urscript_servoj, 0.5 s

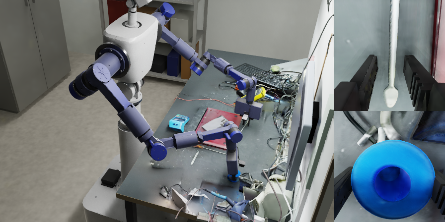R joints -44 87 50 -62 24 84 22, 572 -142 33, 17 4 -98, 20 -98 -1, 59. L joints 34 80 -34 -58 -44 87 63, 550 316 12, 0 0 -100, -98 18 0, 22. Base. Head 0 58. Camera 717 -1449 1272, -29 77 -56, 94 35 0
servoj([-0.7612, 1.5179, 0.8681, -1.0818, 0.4131, 1.4663, 0.3754]) # right
rq_move(70) # right
servoj([0.5988, 1.4025, -0.5975, -1.0065, -0.7715, 1.5206, 1.1041]) # left
rq_move(185) # left
set_base([0.000, 0.000, 0.0000])
set_head([0.0000, 1.0175])

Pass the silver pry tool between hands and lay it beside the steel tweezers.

servoj([-0.7577, 1.5151, 0.8659, -1.1033, 0.4132, 1.4927, 0.3754]) # right
rq_move(198) # right
rq_move(189) # left
set_base([0.000, 0.000, -0.0003])
set_head([0.0002, 1.0164])
